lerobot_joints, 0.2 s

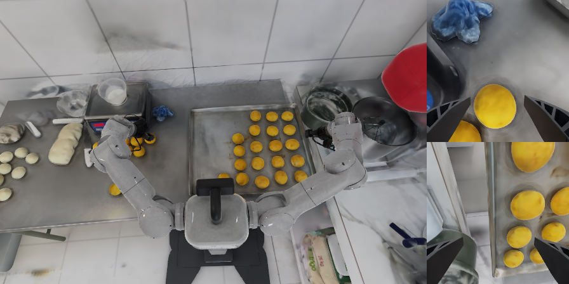R joints -123 37 76 -68 -68 -38 -39, 451 -544 134, 34 14 -93, -1 99 15, 89. L joints 146 55 -87 -69 -112 5 -41, 538 388 66, 37 -29 -88, -61 -79 0, 81. Camera -164 -6 1200, 49 1 -87, -3 -100 -2
{"right_j1.pos": -122.9, "right_j2.pos": 37.1, "right_j3.pos": 76.0, "right_j4.pos": -67.7, "right_j5.pos": -68.4, "right_j6.pos": -37.6, "right_j7.pos": -39.0, "right_grip.pos": 99, "left_j1.pos": 145.5, "left_j2.pos": 54.7, "left_j3.pos": -86.9, "left_j4.pos": -69.0, "left_j5.pos": -111.7, "left_j6.pos": 4.8, "left_j7.pos": -40.9, "left_grip.pos": 90}

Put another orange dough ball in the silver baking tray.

{"right_j1.pos": -122.9, "right_j2.pos": 37.1, "right_j3.pos": 76.0, "right_j4.pos": -67.7, "right_j5.pos": -68.4, "right_j6.pos": -37.6, "right_j7.pos": -39.0, "right_grip.pos": 100, "left_j1.pos": 145.4, "left_j2.pos": 54.4, "left_j3.pos": -86.5, "left_j4.pos": -69.0, "left_j5.pos": -111.5, "left_j6.pos": 4.2, "left_j7.pos": -41.2, "left_grip.pos": 91}
